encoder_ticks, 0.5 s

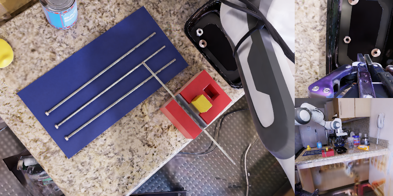R joints -14 29 5 -82 -1 112 -56, 693 -124 77, 1 0 -100, -72 69 -1, 6. Camera 455 200 708, 10 -19 -98, -2 -98 19
1889,2378,2102,1115,2034,3320,1408,6

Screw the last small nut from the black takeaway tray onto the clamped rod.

1765,2081,2104,703,2408,3522,1342,0
